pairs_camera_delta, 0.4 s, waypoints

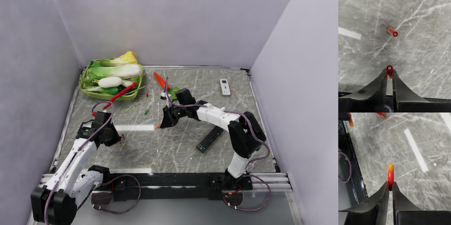R -36 63 945, -85 30 43, 33 -34 88, 9. L -251 133 916, 6 7 100, 87 -49 -2, 9. Camera 953, 2 -52 -85

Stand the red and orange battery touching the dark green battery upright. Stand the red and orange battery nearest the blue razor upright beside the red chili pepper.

R: position x=-19 y=+27 z=-10 rotation rx=-19.6 ry=+15.9 rz=+0.5 grip=-9 | L: position x=-60 y=-36 z=+12 rotation rx=+21.4 ry=-12.2 rz=+8.2 grip=-9
